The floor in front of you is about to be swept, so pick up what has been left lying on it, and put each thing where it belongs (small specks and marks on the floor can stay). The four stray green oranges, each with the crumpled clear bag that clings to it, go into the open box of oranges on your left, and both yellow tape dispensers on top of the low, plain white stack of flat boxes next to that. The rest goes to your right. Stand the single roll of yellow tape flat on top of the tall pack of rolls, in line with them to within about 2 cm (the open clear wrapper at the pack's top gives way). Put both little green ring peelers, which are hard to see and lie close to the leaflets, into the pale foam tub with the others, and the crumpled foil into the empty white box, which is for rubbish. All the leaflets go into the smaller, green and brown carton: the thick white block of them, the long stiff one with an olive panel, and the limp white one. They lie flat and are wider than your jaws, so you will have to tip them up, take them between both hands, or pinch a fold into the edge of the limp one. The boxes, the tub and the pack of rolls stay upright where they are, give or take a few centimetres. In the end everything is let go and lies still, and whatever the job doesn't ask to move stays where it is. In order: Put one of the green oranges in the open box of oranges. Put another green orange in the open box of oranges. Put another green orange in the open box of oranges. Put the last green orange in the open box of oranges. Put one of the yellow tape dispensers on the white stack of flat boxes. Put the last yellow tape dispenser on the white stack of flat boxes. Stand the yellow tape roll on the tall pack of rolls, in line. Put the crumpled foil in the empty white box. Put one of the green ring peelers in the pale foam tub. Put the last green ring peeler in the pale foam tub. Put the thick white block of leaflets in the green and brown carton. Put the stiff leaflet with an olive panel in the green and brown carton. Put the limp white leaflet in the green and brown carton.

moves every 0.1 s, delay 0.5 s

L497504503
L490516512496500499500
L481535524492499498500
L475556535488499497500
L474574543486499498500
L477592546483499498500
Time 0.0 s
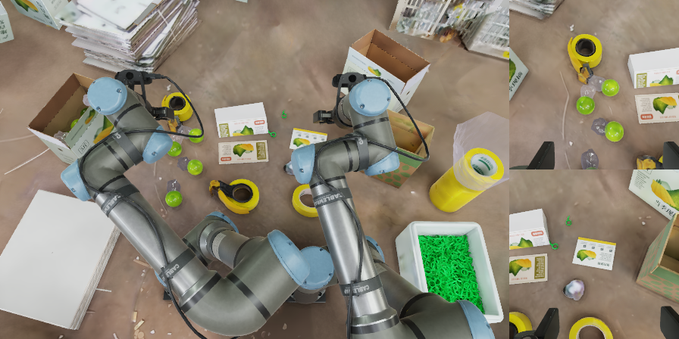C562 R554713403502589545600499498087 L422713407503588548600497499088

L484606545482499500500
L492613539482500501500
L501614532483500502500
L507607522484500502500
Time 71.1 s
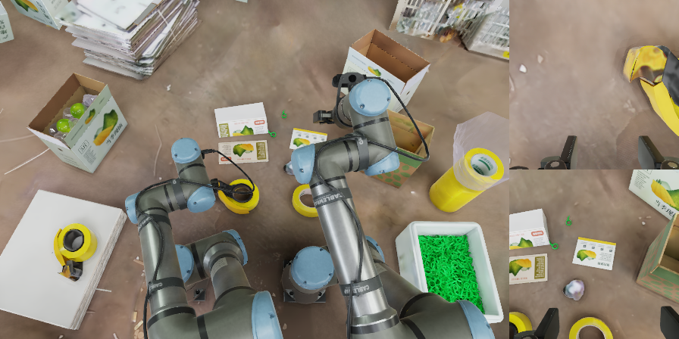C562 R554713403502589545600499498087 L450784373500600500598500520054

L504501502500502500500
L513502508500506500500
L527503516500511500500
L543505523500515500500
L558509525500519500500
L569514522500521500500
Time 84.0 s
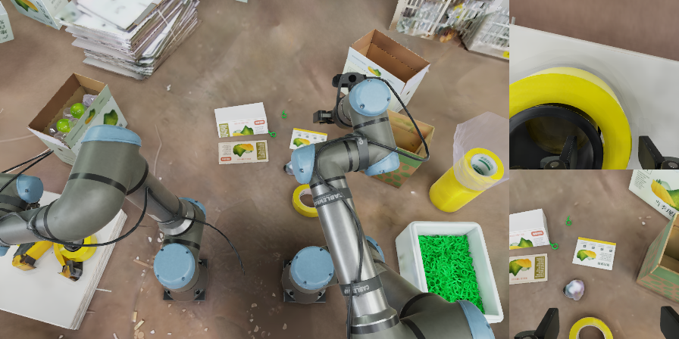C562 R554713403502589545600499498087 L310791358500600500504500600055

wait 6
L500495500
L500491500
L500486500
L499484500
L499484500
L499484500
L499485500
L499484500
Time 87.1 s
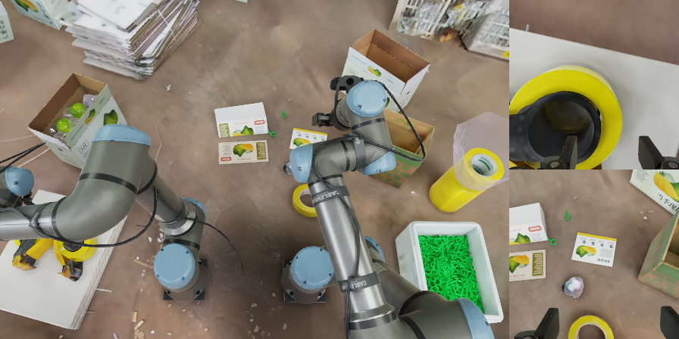C562 R554728404502592539600499497087 L310779358500600500504500600054

R513611437481504502500
R508568454488503502500
R504529477494502501500
R501507494
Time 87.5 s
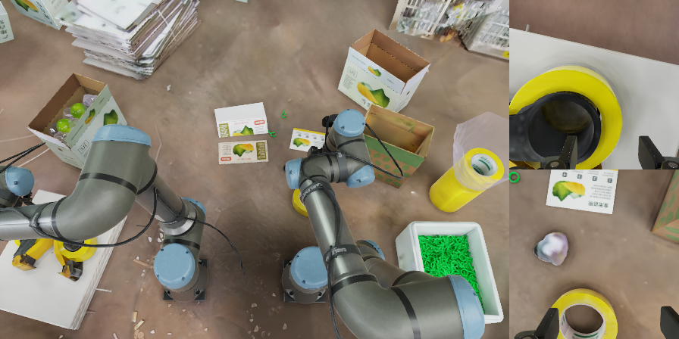C562 R557769398502598518600499493087 L310779358500600500504500600054

hold
hold
hold
R499505501500500500470
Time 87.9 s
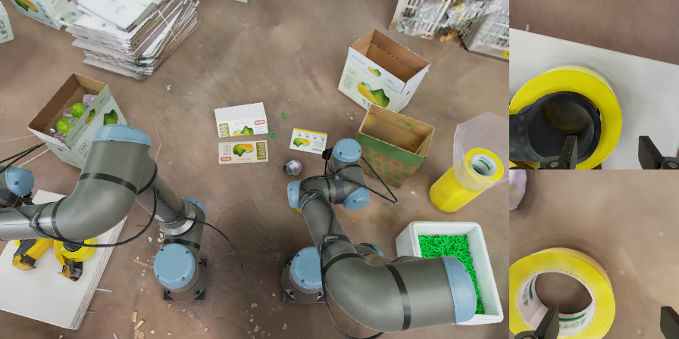C562 R561800380500600500599500489087 L310779358500600500504500600054

R499509501500500500470
R498513500500500500471
R498513500500500500487
R498514500
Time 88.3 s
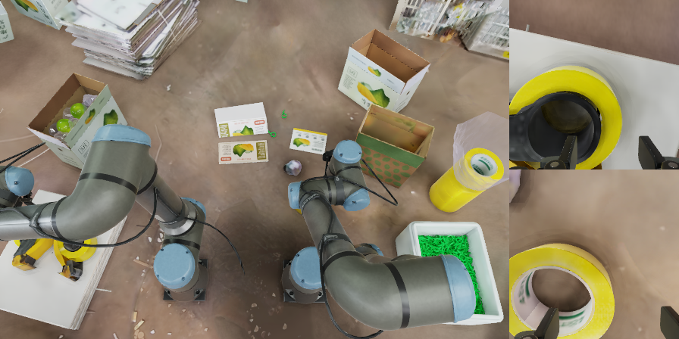C562 R561800380500600500599500489087 L310779358500600500504500600054

R499514500
R500514500
R500514500
R500513500
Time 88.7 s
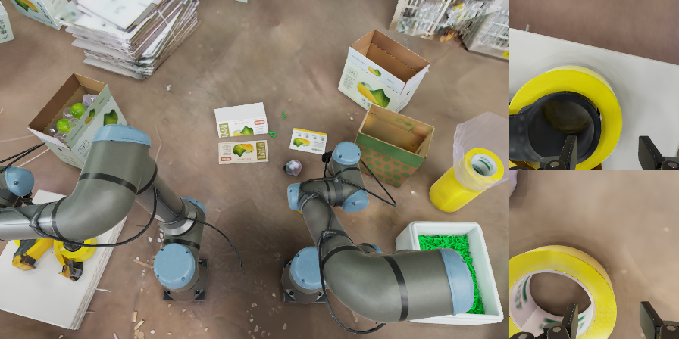C562 R560803380500600500599500489057 L310779358500600500504500600054

R500512499
R500511499
R500511499
R500506500
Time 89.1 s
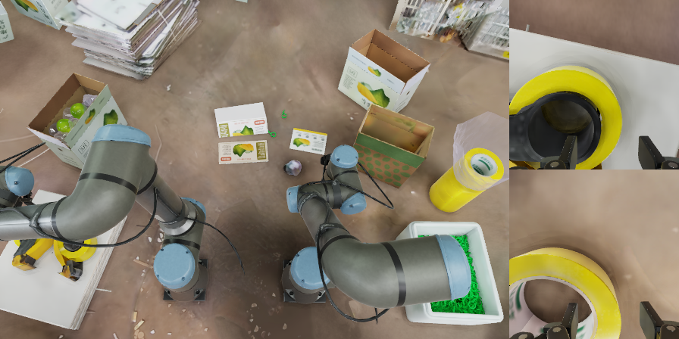C562 R560808380500600500599500489057 L310779358500600500504500600054

R500503500
hold
hold
hold
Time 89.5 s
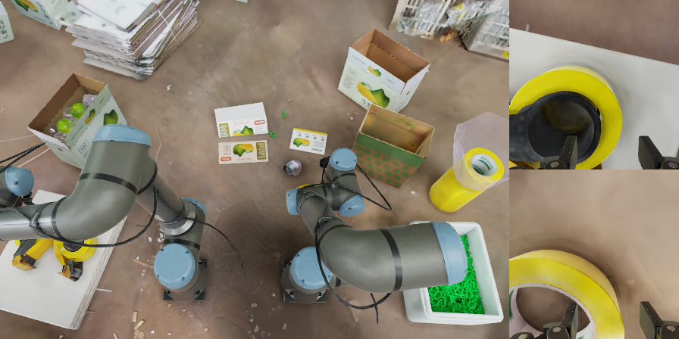C562 R560812380500600500599500489057 L310779358500600500504500600054

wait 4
R500499500500500500460
R500498500500500500460
R500498500500500500460
R500498500500500500460
R500499500500500499473
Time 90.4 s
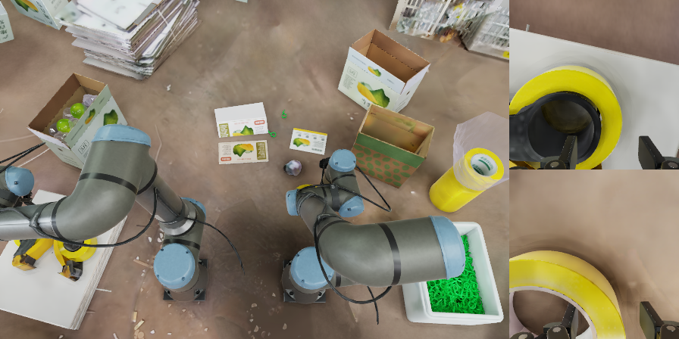C562 R560813380500600500599500489057 L310779358500600500504500600054

R500499501501500500473
R499500501501500500473
hold
R500495499
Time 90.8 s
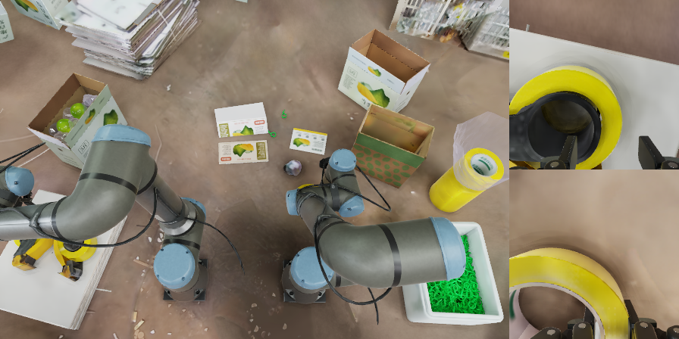C562 R560813380500600499599500489026 L310779358500600500504500600054

R500490500
R500486501
R500486501
R500486501
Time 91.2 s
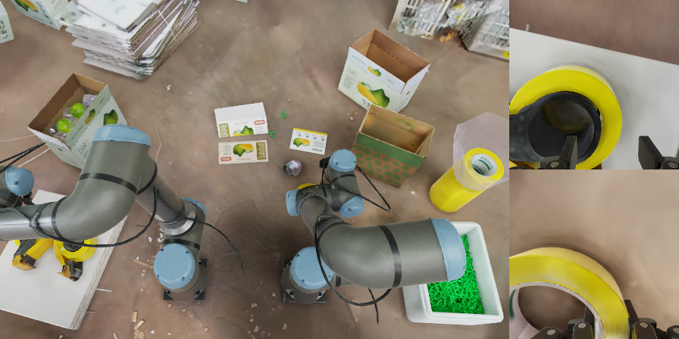C562 R560813380500600500599500489026 L310779358500600500504500600054

R500485501
R500486501
R500487501
R500492501
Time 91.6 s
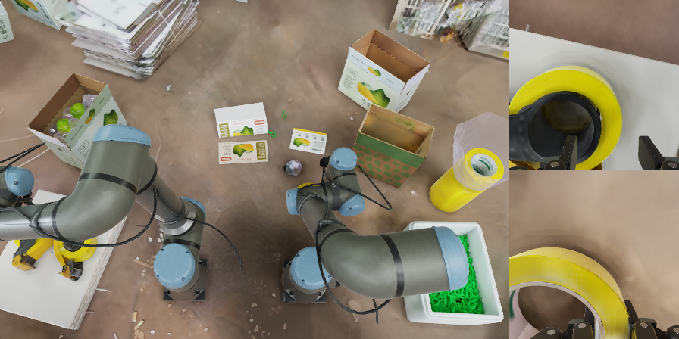C562 R560809380500600500599500489026 L310779358500600500504500600054

R500497501
hold
hold
hold
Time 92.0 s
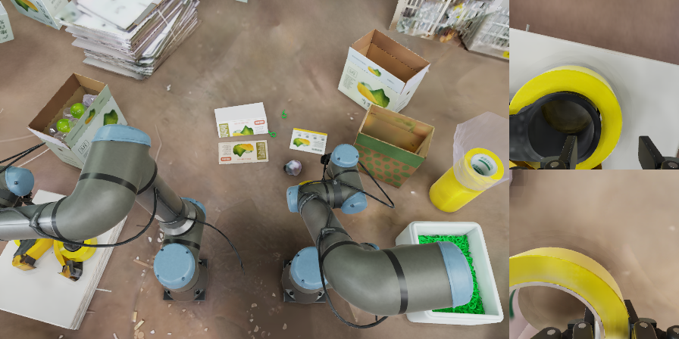C562 R560804380500600500599500489026 L310779358500600500504500600054

hold
R502497503
R507490508500502500490
R516477517500505500490
R527465524500509500490
R538453528500511500490
R550444527500513500490
R560434524500514500490
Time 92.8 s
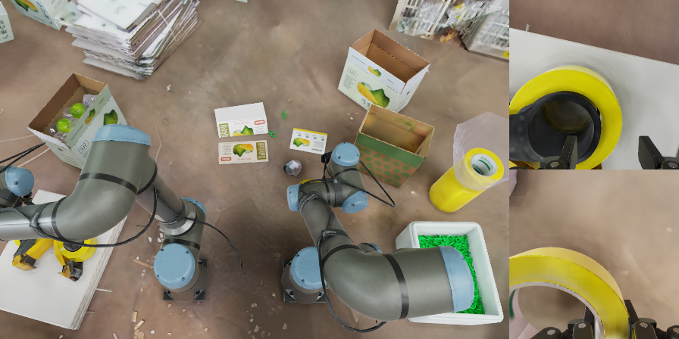C562 R561802381500600500599500488026 L310779358500600500504500600054

R569427517500515500490
R575421507500516500490
R579418495500517500490
R579417484500517500490
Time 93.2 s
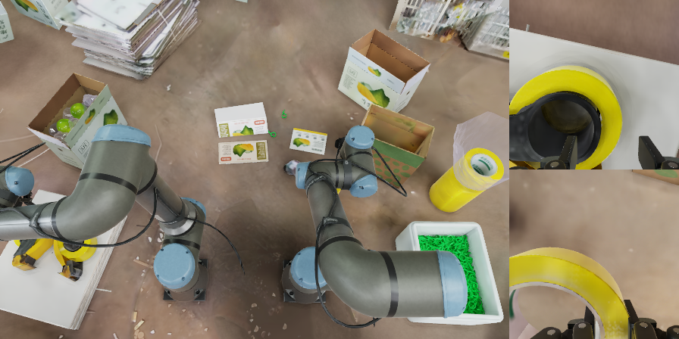C562 R573787390500600500597500476026 L310779358500600500504500600054

R576419473500516500490
R569424464500515500490
R560430458500514500490
R549438458500512500490
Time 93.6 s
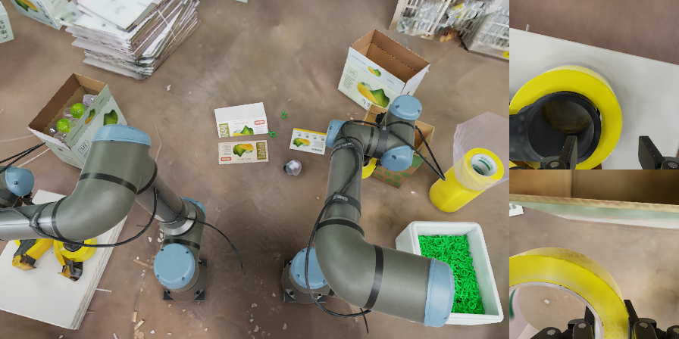C562 R600759393500600500590500457026 L310779358500600500504500600054

R538449461500510500490
R527462468500508500490
R516478479500505500490
R506490491
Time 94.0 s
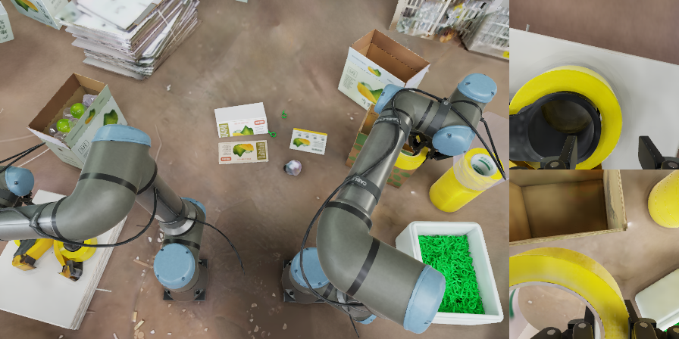C562 R625731381500600500580500440026 L310779358500600500504500600054

R501498498
hold
hold
hold
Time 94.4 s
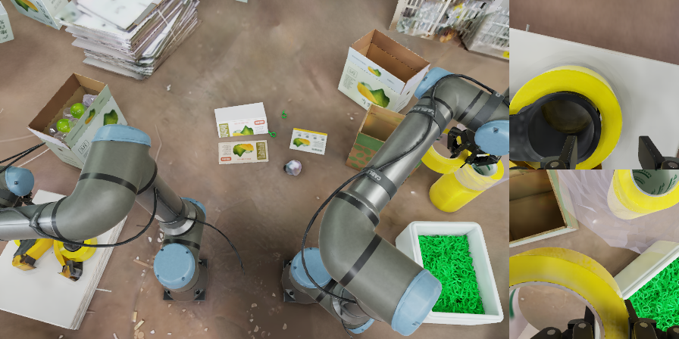C562 R636715369500600500573500432026 L310779358500600500504500600054

R505498502
R520494507500501500490
R541489513500503500490
R560487517500504500490
R573490517500505500490
R581495513500505500490
R581501508500505500490
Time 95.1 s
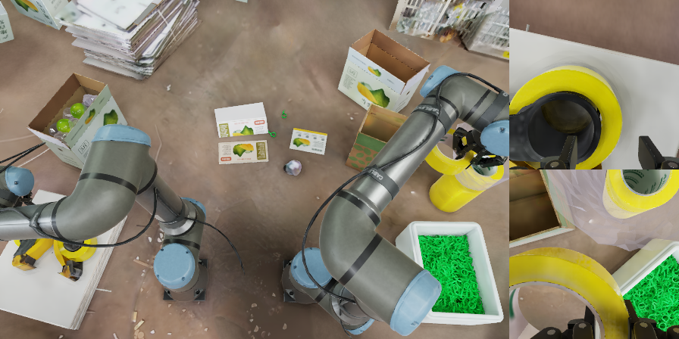C562 R638714369500600500573500432026 L310779358500600500504500600054

R573506503500504500490
R559509499500504500490
R538508498
R517504498
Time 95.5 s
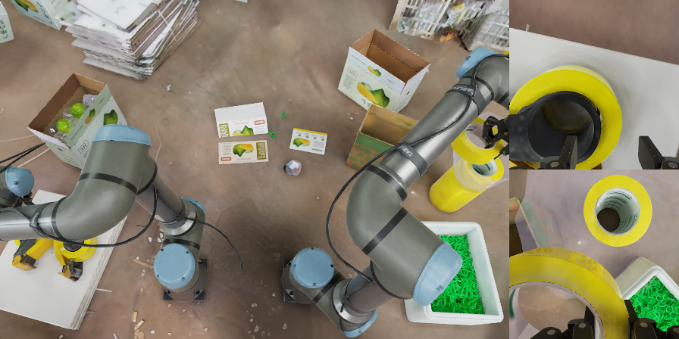C562 R663710375500600500569500428026 L310779358500600500504500600054

R504501500
hold
hold
hold
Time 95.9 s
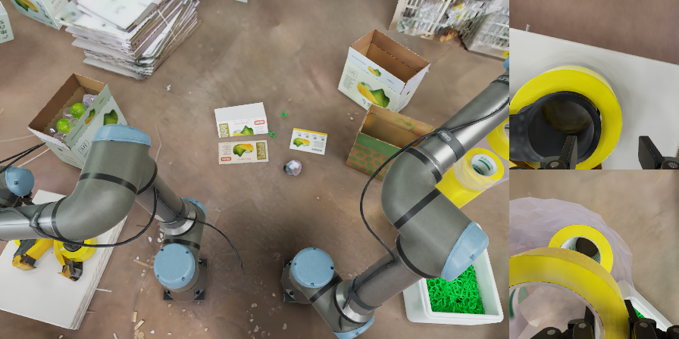C562 R686713375500600500565500424026 L310779358500600500504500600054

hold
R502509501
R507531505
R512560509
R512576510
R507575507
R503555504
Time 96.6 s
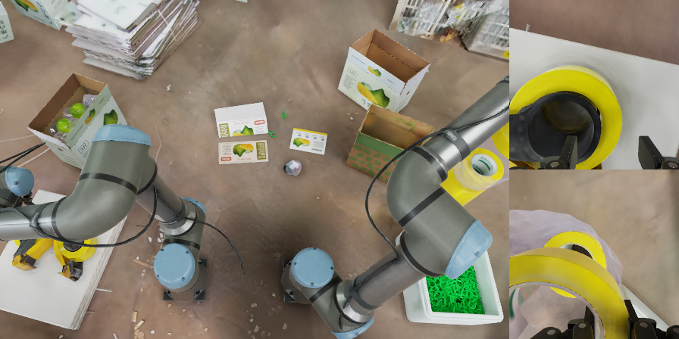C562 R687713375500600500565500424026 L310779358500600500504500600054

R500527502
R500506502
hold
hold
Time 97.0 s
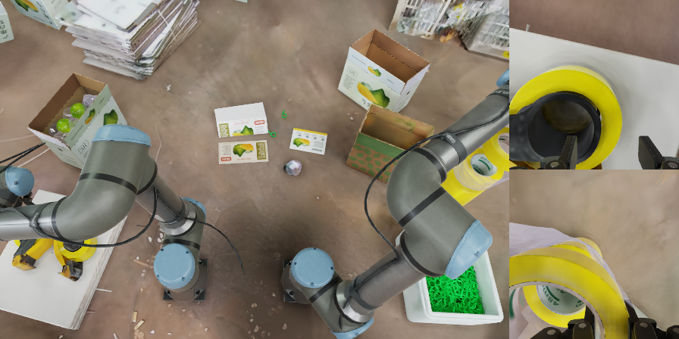C562 R691737378500600500565500424026 L310779358500600500504500600054

hold
hold
hold
R500503500
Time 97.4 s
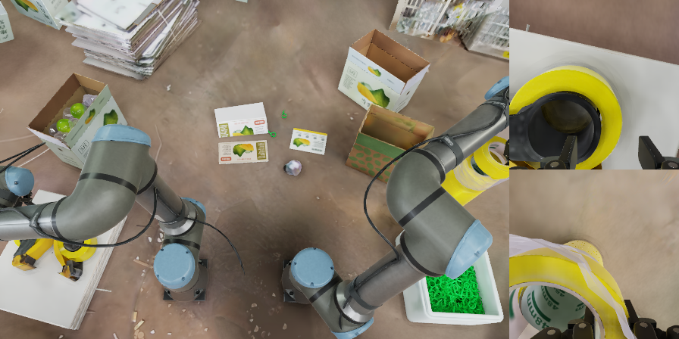C562 R691744379500600500565500424026 L310779358500600500504500600054

R500505500
R500507500
R500507500
R500507500
R500506500
R500506500
R500506500
R500504500500500500525
R500502500500500500525
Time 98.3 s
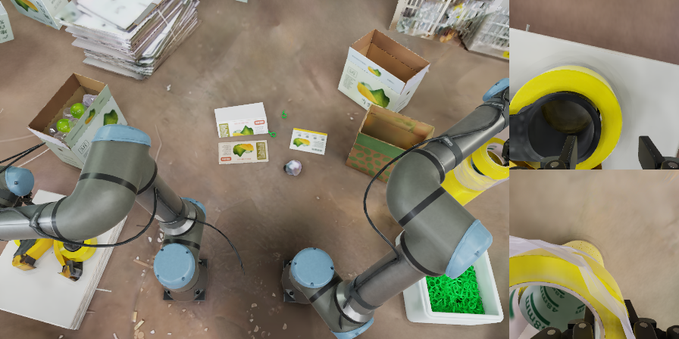C562 R691746379500600500565500424026 L310779358500600500504500600054

R500501500500500500525
R500501500500500500518
R500500500500500500506
hold
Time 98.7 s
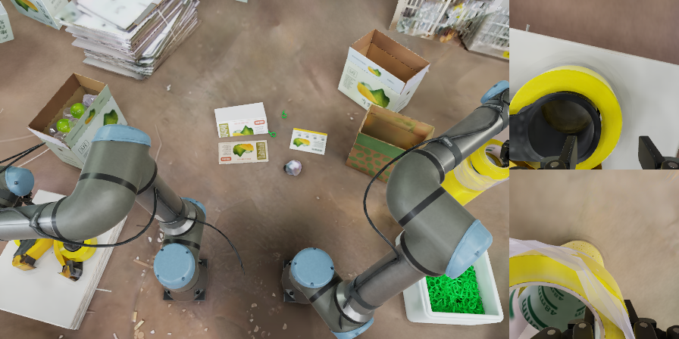C562 R691748379500600500565500424026 L310779358500600500504500600054

hold
hold
hold
hold
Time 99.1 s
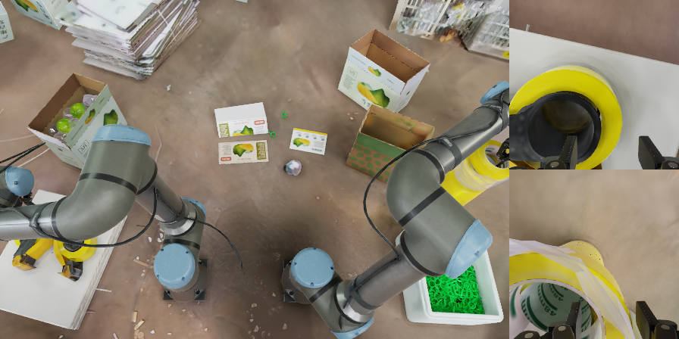C562 R691748379500600500565500424051 L310779358500600500504500600054

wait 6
R500495500
R500490500
R500485500
R500485500
R500484500
R500484500
R500485500
R500487500
